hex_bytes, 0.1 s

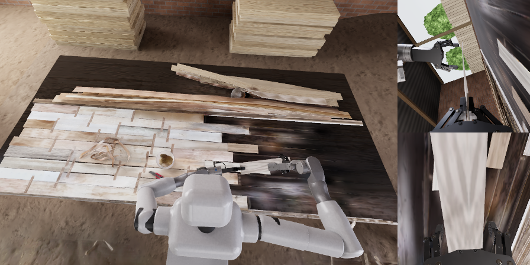R 517 1108 452, -6 90 43, -12 -43 89, 72. L 298 1135 432, 99 0 14, -4 95 30, 3. Camera 1256, 2 86 51, 100 -2 0

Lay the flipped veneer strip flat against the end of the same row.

8007EB821800800800001800800800800800800FFF
